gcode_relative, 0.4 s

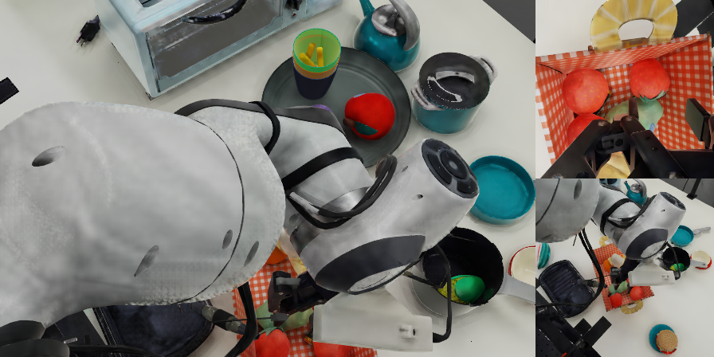R 450 -107 116, -41 10 -91, -71 59 38, 49. Camera 280 -258 960, 28 35 -89, 78 -63 0

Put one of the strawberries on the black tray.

G91 G1 X0.3 Y-0.1 Z0.2 A0.0 B0.0 C-0.2 S49.9
